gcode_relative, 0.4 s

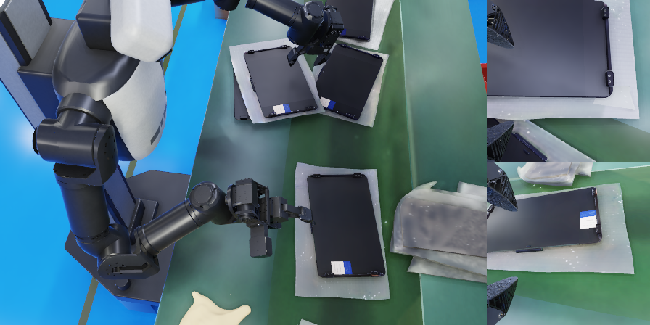R 478 -151 121, 53 18 -83, -84 -6 -55, 86. L 453 499 75, -28 14 -95, 90 37 -21, 92. Camera 404 -660 1242, -7 52 -85, 99 14 0

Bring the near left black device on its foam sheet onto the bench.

T1 G91 G1 X0.0 Y0.0 Z0.0 A0.0 B0.0 C0.0 S85.0
T2 G91 G1 X0.3 Y6.8 Z-3.9 A0.7 B0.6 C0.1 S91.8
